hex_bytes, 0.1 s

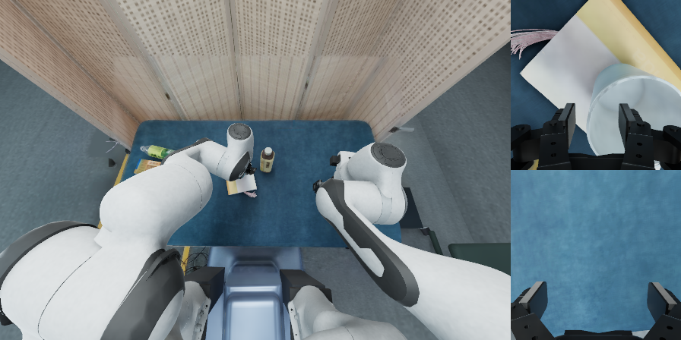R 278 654 170, 0 100 0, 99 0 -15, 80. L -63 767 313, -4 100 2, -85 -5 53, 36. Camera 870, 0 93 38, 100 0 0

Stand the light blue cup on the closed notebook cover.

8008008008008008001017F480381780380081193F
